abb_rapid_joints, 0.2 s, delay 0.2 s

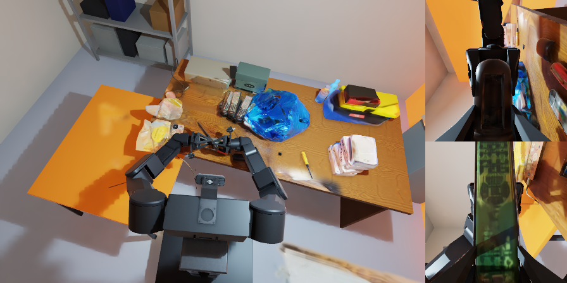R joints -32 15 36 -64 -114 6 71, 465 -1 124, -7 99 -8, 6 -7 -100, 41. L joints 38 -22 -55 56 -43 23 64, 482 31 123, 0 -100 6, 7 -6 -100, 37. Camera -194 -16 1285, 50 2 -86, 8 -100 2
T_ROB_R: MoveAbsJ [-32.2,15.1,35.6,-64.4,-114.3,6.3,70.7], vmax, fine, tool0;
T_ROB_R: g_MoveTo 40.7;
T_ROB_L: MoveAbsJ [38.2,-22.3,-54.7,56.3,-43.3,23.3,64.0], vmax, fine, tool0;
T_ROB_L: g_MoveTo 37.4;

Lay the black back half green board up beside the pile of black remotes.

T_ROB_R: MoveAbsJ [-32.4,15.2,35.6,-64.0,-114.3,6.5,71.0], vmax, fine, tool0;
T_ROB_R: g_MoveTo 0.0;
T_ROB_L: MoveAbsJ [38.1,-22.6,-54.5,55.9,-43.0,23.6,64.5], vmax, fine, tool0;
T_ROB_L: g_MoveTo 65.6;
